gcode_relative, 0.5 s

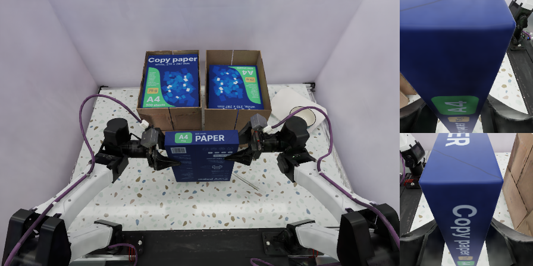R 241 -76 244, -2 100 -1, 100 2 0, 48. L 239 81 213, 2 -100 -10, -100 -2 1, 48. Camera -80 -1 851, 54 1 -84, 0 -100 -2

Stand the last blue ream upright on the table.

T1 G91 G1 X-7.0 Y-1.4 Z-28.1 A-1.7 B6.7 C0.3 S9.8
T2 G91 G1 X-11.7 Y0.9 Z-30.9 A1.9 B7.7 C0.2 S5.6
